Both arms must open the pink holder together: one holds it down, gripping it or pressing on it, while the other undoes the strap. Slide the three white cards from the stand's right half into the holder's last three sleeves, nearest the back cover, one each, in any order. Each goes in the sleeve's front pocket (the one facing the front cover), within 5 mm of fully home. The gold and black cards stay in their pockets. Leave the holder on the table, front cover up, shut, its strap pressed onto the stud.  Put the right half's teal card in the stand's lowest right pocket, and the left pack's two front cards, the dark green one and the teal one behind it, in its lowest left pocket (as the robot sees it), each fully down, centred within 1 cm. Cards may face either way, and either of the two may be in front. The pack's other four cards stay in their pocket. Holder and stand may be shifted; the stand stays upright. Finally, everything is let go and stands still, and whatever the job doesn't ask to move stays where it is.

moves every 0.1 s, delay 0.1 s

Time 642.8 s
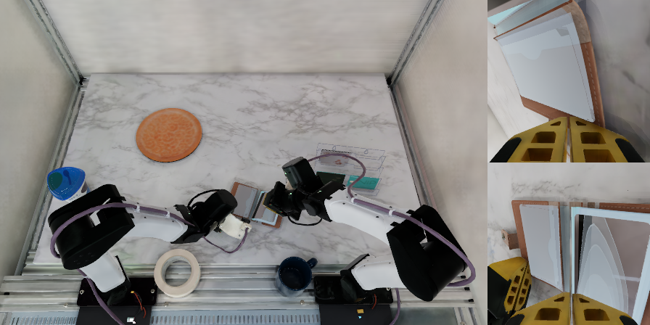C559 R521727354445579527574561473001 L496736359533573560452568444000

R494494505505497509500 L493516487494502505500
R494494505503497505500 L493516487494502505500
R495495504503498504500 L493516487494502505500
R497496504502499503500 L493516487494502505500
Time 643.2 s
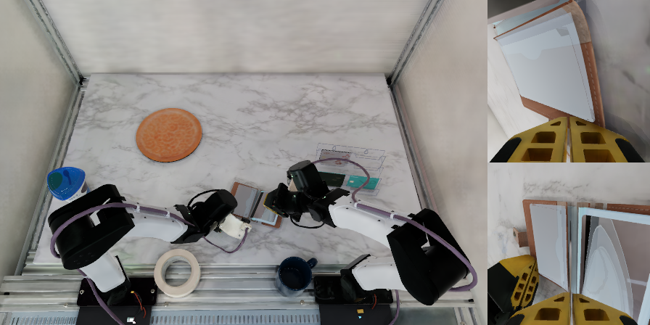C559 R521726354439574529570567475001 L496736359533573560452568444000

R497497504502499503500 L493516487494502505500
R498498503 L493516487494502505500
L493516487494502505500
L493516487494502505500
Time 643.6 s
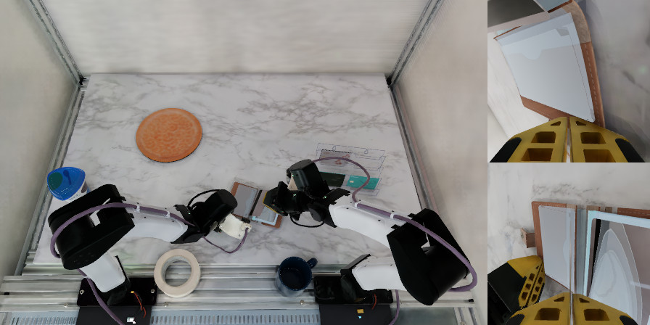C559 R520725355437572530568569477001 L496736359533573560452568444000

L493516487494502505500
R501502499 L493516487494502505500
R501502499 L493516487494502505500
L493516487494502505500
L493516487494502505500
L493516487494502505500
R501502500 L493516487494502505500
R501502500 L493516487494502505500
R501502500 L493516487494502505500
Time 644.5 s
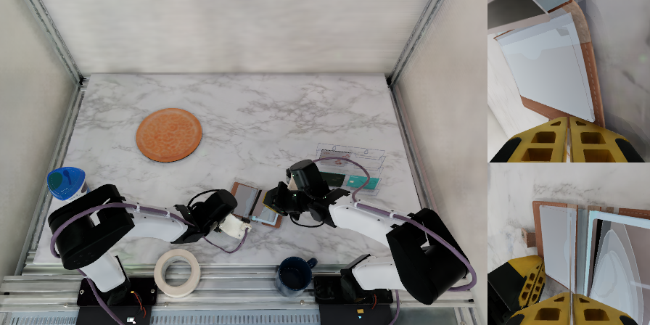C559 R520726355437572529568570478001 L496736359533573560452568444000

R500502500 L493516487494502505500
L493516487494502505500
R500502501 L493516487494502505500
L493516487494502505500
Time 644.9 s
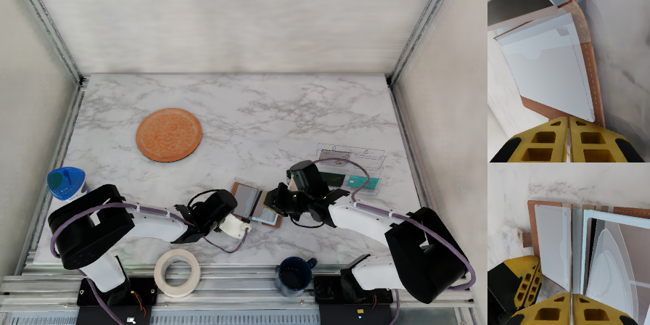C559 R520726355437572529569569477001 L496736359533573560452568444000

R499501501 L493516487494502505500
L493516487494502505500
R499501501 L493516487494502505500
L493516487494502505500
